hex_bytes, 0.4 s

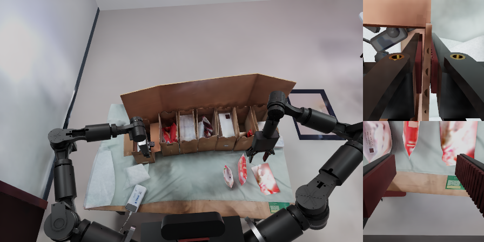R 353 1031 438, 5 99 -10, 100 -4 6, 63. L -230 1185 540, 0 100 -1, 18 -1 -98, 5. Camera 1300, -2 84 55, 100 3 0

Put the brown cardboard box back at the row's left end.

80080080080080080040D7FF80280C8087FB7FE97F
